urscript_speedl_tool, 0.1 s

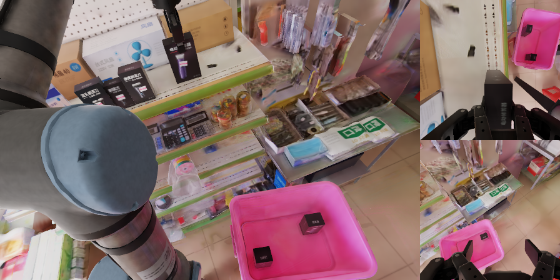R 415 327 180, 15 87 48, 96 0 -29, 88. L -142 316 592, 0 100 0, 27 0 -96, 38. Camera 463, -13 80 59, 99 16 0

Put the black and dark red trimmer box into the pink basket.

speedl(in_tool([0.000, 0.000, 0.000, 0.00, 0.00, 0.00]), a=5) # right
rq_move(0) # right
speedl(in_tool([0.000, 0.001, 0.005, 0.00, 0.00, 0.00]), a=5) # left
rq_move(255) # left
